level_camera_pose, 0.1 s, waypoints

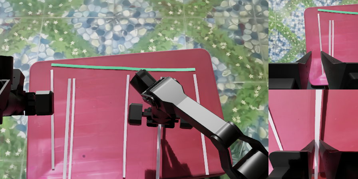R 78 919 259, 2 100 -3, 100 -2 -8, 7. L -299 795 276, -1 95 30, 100 0 4, 20. Camera 957, 0 93 38, 100 0 0
R520730315502600497600498492007 L425699319499595530600500504020

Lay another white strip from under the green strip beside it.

R542730317502600497600498500003 L425699319499595531600500504021
